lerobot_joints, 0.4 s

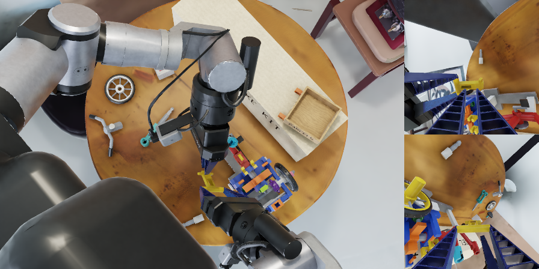R joints -56 -51 96 -105 -59 17 124, 223 -7 195, -5 59 -80, -64 60 48, 53. L joints -49 31 -55 -68 92 81 -96, 242 41 209, -53 -37 -76, 30 76 -58, 19. Camera 166 -33 1312, 11 12 -99, 74 -67 0
{"right_j1.pos": -55.9, "right_j2.pos": -51.0, "right_j3.pos": 95.8, "right_j4.pos": -104.9, "right_j5.pos": -58.7, "right_j6.pos": 16.9, "right_j7.pos": 123.5, "right_grip.pos": 51, "left_j1.pos": -48.8, "left_j2.pos": 31.0, "left_j3.pos": -55.4, "left_j4.pos": -67.6, "left_j5.pos": 91.9, "left_j6.pos": 81.1, "left_j7.pos": -96.4, "left_grip.pos": 18}

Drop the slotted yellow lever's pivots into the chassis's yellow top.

{"right_j1.pos": -65.2, "right_j2.pos": -52.1, "right_j3.pos": 102.2, "right_j4.pos": -104.6, "right_j5.pos": -65.2, "right_j6.pos": 14.7, "right_j7.pos": 111.6, "right_grip.pos": 13, "left_j1.pos": -46.0, "left_j2.pos": 38.7, "left_j3.pos": -53.4, "left_j4.pos": -69.8, "left_j5.pos": 94.3, "left_j6.pos": 83.5, "left_j7.pos": -91.0, "left_grip.pos": 18}
